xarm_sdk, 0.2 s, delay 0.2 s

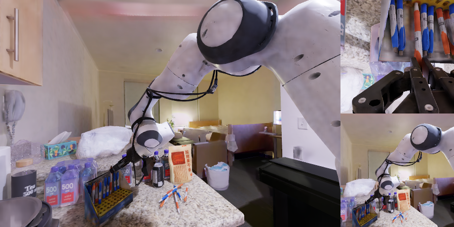R 740 87 161, 66 48 -58, -59 81 -2, 12. Camera 113 326 417, 70 -71 1, -71 -70 -2
arm.set_servo_cartesian([739.9, 87.1, 160.6, -178.4, 54.8, -142.5])
arm.set_gripper_position(115)

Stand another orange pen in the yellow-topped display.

arm.set_servo_cartesian([740.9, 87.6, 154.9, -178.3, 54.8, -142.4])
arm.set_gripper_position(0)
